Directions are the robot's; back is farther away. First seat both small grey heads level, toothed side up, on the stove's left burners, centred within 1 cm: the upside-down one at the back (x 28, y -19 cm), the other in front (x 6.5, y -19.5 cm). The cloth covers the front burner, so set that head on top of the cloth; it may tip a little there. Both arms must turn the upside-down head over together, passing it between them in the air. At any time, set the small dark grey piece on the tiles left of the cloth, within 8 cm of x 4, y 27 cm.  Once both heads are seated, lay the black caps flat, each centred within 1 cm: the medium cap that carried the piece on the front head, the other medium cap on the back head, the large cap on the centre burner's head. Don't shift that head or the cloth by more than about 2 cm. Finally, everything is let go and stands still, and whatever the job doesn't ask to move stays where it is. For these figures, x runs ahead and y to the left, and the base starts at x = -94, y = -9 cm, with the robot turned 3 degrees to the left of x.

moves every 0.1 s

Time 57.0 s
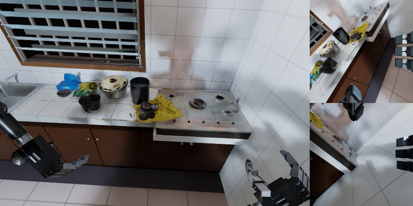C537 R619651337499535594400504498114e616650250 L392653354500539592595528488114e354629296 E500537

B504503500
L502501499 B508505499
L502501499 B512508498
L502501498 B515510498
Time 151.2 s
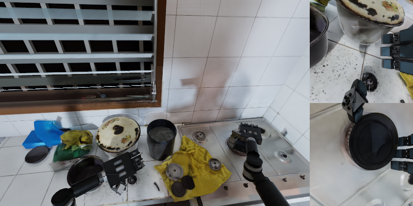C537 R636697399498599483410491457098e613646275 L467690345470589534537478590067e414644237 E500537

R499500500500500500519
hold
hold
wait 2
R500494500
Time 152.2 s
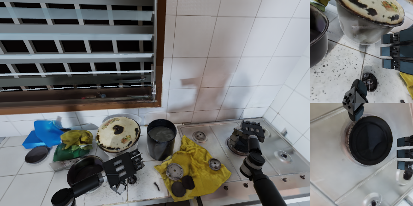C537 R637691399499598482410491458114e607646275 L467690345470589534537478590067e414644237 E500537

R498487500
R498486501
R498490501
R498496501
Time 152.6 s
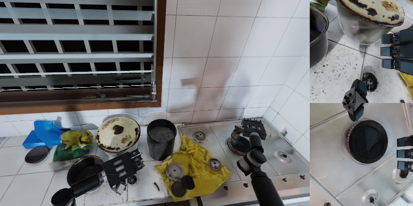C537 R636686399498598482410491458114e603646276 L467690345470589534537478590067e414644237 E500537

hold
hold
hold
R498501494
R497501488501500499500
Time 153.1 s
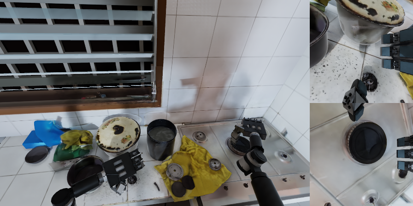C537 R635685398498599484410491458114e603646275 L467690345470589534537478590067e414644237 E500537

R496502486
R497503486
R497501487
R498501492
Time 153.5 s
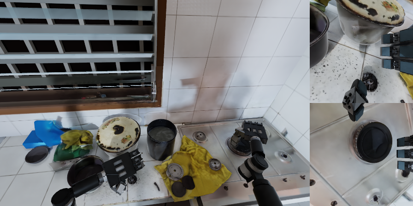C537 R634686393499599484410492457114e602647268 L467690345470589534537478590067e414644237 E500537

R498502492500500499500
R497502488
R497503486500500498500
R496503487
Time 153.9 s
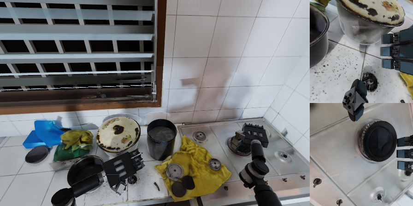C537 R633687388500599484410493458114e603648263 L467690345470589534537478590067e414644237 E500537

R497503487501500498500
R497503487
R498504487500500497500
R497505488
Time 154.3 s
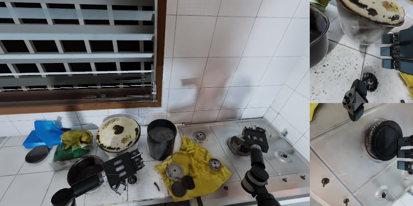C537 R631689382501599486409495458114e605648257 L467690345470589534537478590067e414644237 E500537

R498507488500500497500
R498508491501499497500
R500507495501499497500
R502508498
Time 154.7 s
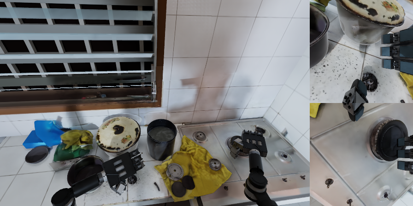C537 R630692379504599487410498457114e609648253 L467690345470589534537478590067e414644237 E500537

R501509499
R498505498
R496501497
R494500497
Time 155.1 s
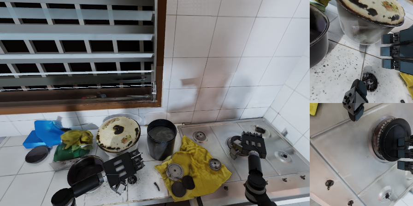C537 R629694379505599487410499457114e610648253 L467690345470589534537478590067e414644237 E500537

R494500496
R497494498
R499488500
R499493500
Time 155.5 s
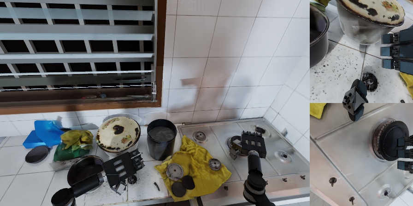C537 R628691377507599487410500457114e608648252 L467690345470589534537478590067e414644237 E500537

R501497501
R503498503
R503498504
R504497504
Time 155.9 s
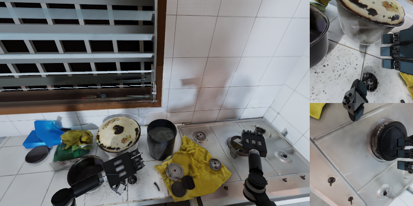C537 R629690378506599487410500457114e608648253 L467690345470589534537478590067e414644237 E500537

R503498503
R503498502
R503498502
R502498502
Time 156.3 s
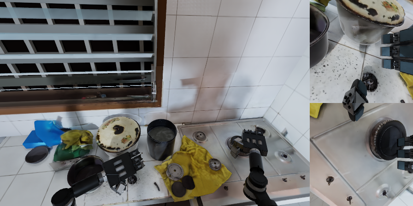C537 R630690379506599486410499457114e607648253 L467690345470589534537478590067e414644237 E500537

R502499502
R502499502
R501499502
R501499502
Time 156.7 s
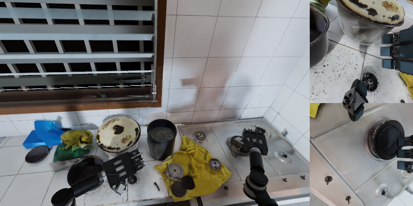C537 R630689380505599487410499457114e607648254 L467690345470589534537478590067e414644237 E500537

R502498502
R502498501
R502499501
R501499502
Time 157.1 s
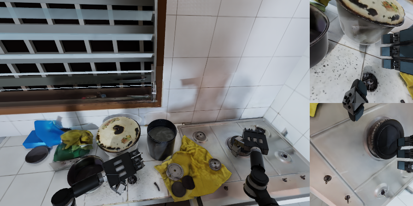C537 R631689381506599486410499457114e607648255 L467690345470589534537478590067e414644237 E500537

R501499502
R502499501
R502499501
R501499502
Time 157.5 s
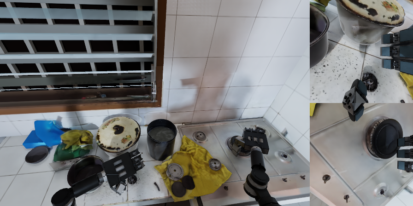C537 R632688381505599487410499457114e607648255 L467690345470589534537478590067e414644237 E500537

hold
hold
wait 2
R506499502499501501500
R511499504
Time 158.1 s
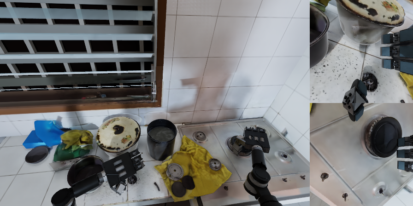C537 R634688382505599486409499458114e606648257 L467690345470589534537478590067e414644237 E500537

R511498506499500503500
R513498505
R511498506500501504500
R511499505
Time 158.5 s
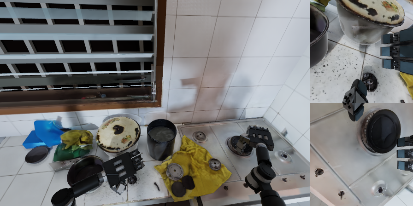C537 R639687384502599484409495458114e606648261 L467690345470589534537478590067e414644237 E500537

R510499505499501503500
R512498505498500503500
R511497507500501505500
R512498506500501504500
